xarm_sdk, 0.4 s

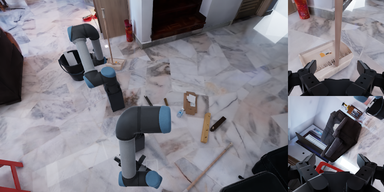R -167 -415 430, -56 82 9, 41 37 -83, 85. L 77 795 242, 78 26 -56, 34 -94 5, 85. Camera -139 -738 1451, 26 54 -80, 90 -44 0
right.set_servo_cartesian([-166.5, -414.9, 429.7, -84.2, -33.3, 31.2])
right.set_gripper_position(847)
left.set_servo_cartesian([77.2, 794.7, 242.2, 174.5, -55.5, 24.7])
left.set_gripper_position(847)

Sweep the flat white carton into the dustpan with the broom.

right.set_servo_cartesian([-166.6, -414.7, 429.8, -84.1, -33.3, 31.2])
right.set_gripper_position(850)
left.set_servo_cartesian([78.2, 794.9, 240.4, 174.3, -55.3, 24.9])
left.set_gripper_position(846)
